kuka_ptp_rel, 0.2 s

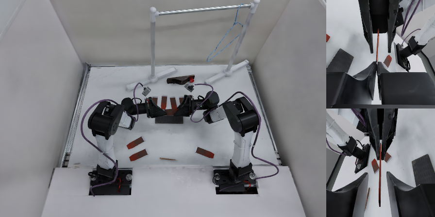R joints 19 118 48 78 -75 52, 301 -16 135, -7 100 4, 69 8 -72, 32. L joints -16 115 39 85 67 -53, 303 42 133, 11 -99 6, -70 -4 71, 2. Camera -162 53 978, 50 -1 -87, -1 -100 0

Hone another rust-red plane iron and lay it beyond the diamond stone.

R: PTP_REL {A1 -0.09, A2 -0.06, A3 0.04, A4 -0.36, A5 -0.10, A6 -0.14}
R: GRIP(31.5)
L: GRIP(0.0)
